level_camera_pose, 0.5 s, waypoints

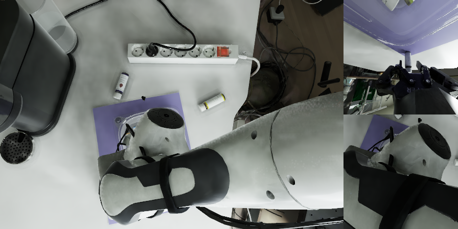R -139 744 -103, -38 72 -58, 84 0 -54, 56. Camera 798, 0 98 20, 100 0 0
R465686224462572442584500446056

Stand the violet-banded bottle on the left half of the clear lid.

R467674234465578448584502447056
